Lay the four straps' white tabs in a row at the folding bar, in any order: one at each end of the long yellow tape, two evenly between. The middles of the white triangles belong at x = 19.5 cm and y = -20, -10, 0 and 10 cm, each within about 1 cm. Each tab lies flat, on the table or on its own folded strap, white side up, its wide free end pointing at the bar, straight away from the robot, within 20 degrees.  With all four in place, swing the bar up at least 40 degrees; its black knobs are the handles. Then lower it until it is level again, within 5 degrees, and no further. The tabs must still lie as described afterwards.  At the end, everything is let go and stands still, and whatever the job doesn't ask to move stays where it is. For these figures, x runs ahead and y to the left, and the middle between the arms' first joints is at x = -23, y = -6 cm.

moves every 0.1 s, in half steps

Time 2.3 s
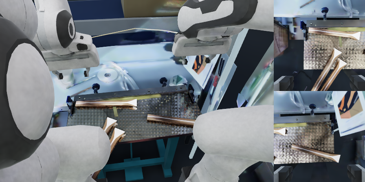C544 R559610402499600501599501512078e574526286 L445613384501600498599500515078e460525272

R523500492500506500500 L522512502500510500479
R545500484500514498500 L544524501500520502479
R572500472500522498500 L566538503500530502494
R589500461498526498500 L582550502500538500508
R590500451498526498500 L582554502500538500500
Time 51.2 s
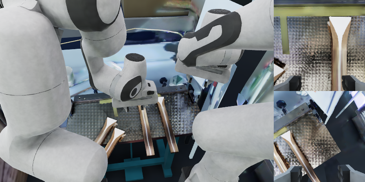C544 R563632395500600500592500461051e570523291 L499670393499600501599501515056e469527336

R411536505 L418480475
R427532504 L435484481
R426534498 L431484481
R424534494 L429484480
R415536489 L417482479
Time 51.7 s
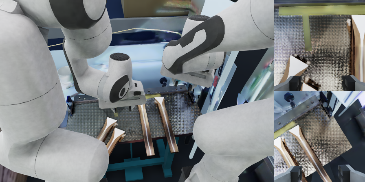C544 R548637394500600500592500461051e570522297 L485668389498600499599502515056e464524330

R428530492 L431484485
R427532486 L427484486
R425534482 L423484486
R416536475 L415482483
R431532481 L431486487
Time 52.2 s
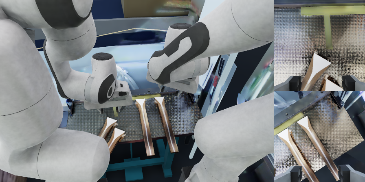C544 R535641390500600500592500461051e569520302 L471666386499600499599502515056e459521324

R432534475 L427484486
R430534470 L425484486
R421538464 L413482485
R434532471 L429486488
R435534465 L427484490
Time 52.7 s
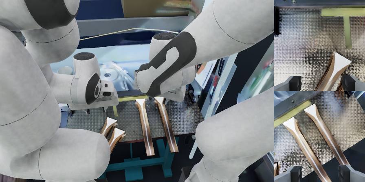C544 R523646384501600500592500461051e566519307 L457663384499600500599501516056e455520319

R435538461 L422484492
R428542452 L412482493
R441536461 L428486496
R443538455 L424486492500506498500
R442540451 L423486488500506500500
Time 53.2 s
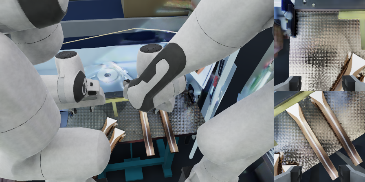C544 R512652376501600500592499461051e563519311 L443661383500600500599500516056e452519315

R436546443 L411484483500506500500
R448538452 L427486484500506500500
R452544446 L425486480500506500500
R452546442 L424486476500506500500
R451552434 L416484471500506500500
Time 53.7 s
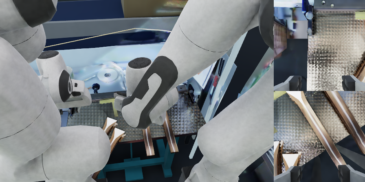C544 R504659366501600501592500460051e558519317 L429659379499600500599501516056e450519311

R460546445 L432486475500506498500
R454548452 L428484476500506498500
R445552458 L422484478500506500500
R431556458 L409484479500506500500
R440546467494504504500 L425486486500506500500
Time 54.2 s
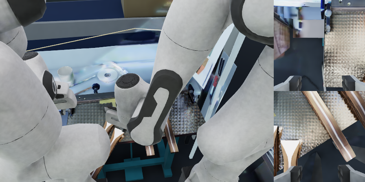C544 R496666357502600504592499461051e551521328 L416657374500600501599500517056e448519307

R428548474492506505500 L429486490500506500500
R421548480492504505500 L434488493498508500500
R415548481494502506500 L434488493498508500500
R421546480494502504500 L436490495498506500500
R431542483e429538535 L452494496498506502500
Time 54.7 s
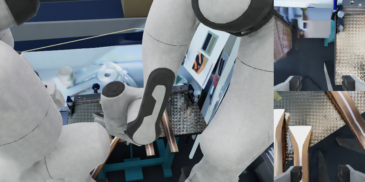C544 R485672354501600501592500460051e543526341 L406655372500600501599500516056e446519306

R443538485e435532515 L468496499498506502500
R453532488 L480500502498506500500
R461526489 L484502503498506500500
R466522493 L486502503498506500500
R472520496 L486502503
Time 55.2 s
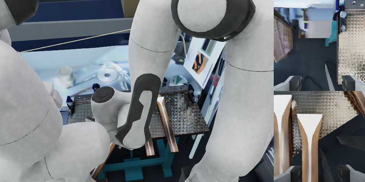C544 R478676352501600501592499461051e535530342 L404654372500600501599500515056e446519306

R474520496e463516491 L486502503
R474520496e461516485 L490502503
R474520494 L494504502
R478516494 L498504502
R486514499
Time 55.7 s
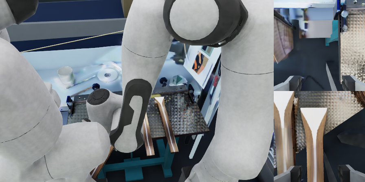C544 R474677350501600500591499459051e532531340 L402655372500600500599500513056e446519307

R492512503
R494512504
R494512504
R494512502
R496510502
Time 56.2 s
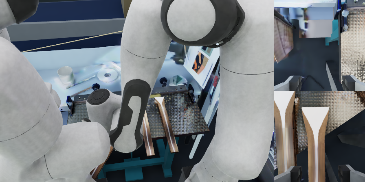C544 R474678351500600500591500459051e531531340 L402655372500600500599500513056e446519307

R496508500
R498504500
hold
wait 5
R489498517
R477498534
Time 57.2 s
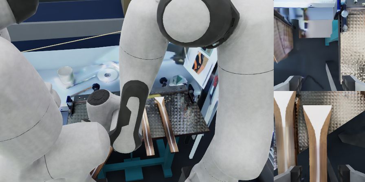C544 R473679352499600500592500460051e529532341 L402655372500600500599500513056e446519307

R464498549
R460502555e483514513
R462506551e479516510
R467508542
R478508522498496494500
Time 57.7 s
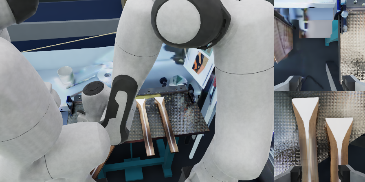C544 R466678361498600500591502459051e528534343 L402655372500600500599500513056e446519307

R483508517498496494500
R485506515
R487506515
R487504517
R487504517
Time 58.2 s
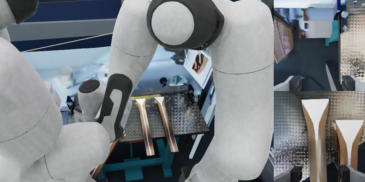C544 R462678363498600500592502461051e526535344 L402655373500600501599500513056e446519307

R489504517
R489506517
R495506514e490506501
R499506510e492504499
R502504504
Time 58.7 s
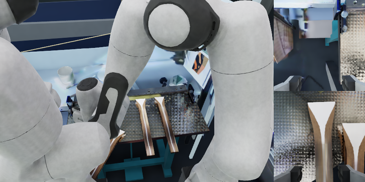C544 R461678366498600500592502461051e525536344 L403655372500600501599500513056e446519307

hold
hold
hold
hold
hold
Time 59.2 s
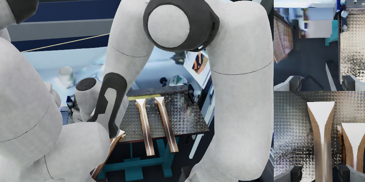C544 R461678365500600500592500461051e525536344 L403655372500600500599500513056e446519307

hold
hold
hold
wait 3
R515500487500500500496
R530500472
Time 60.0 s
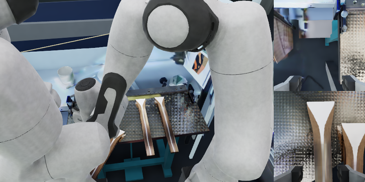C544 R461679365501600499592499461046e525536344 L403655372500600501599500513056e446519307

R545500457
R552498450
R550490452
R545484459504504506500
R534480471504504506500
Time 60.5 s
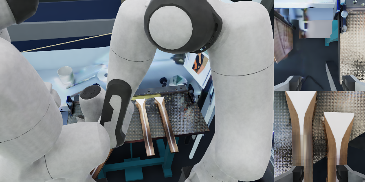C544 R468681358503600498593497463046e525536342 L403655372500600501599500513056e446519307

R530478476504504506500
R526478478504504506500
R526480480504506506500e520478472
R524482478504506506500e518480469
R524482478504504504500
